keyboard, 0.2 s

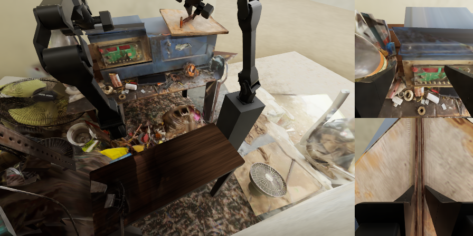R 73 240 906, -9 86 50, 84 34 -43, 14. L -363 235 691, -23 64 73, 95 -1 32, 86. Camera 592, -1 76 65, 100 1 0

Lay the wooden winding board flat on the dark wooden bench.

R> d3 r3 s5 x14
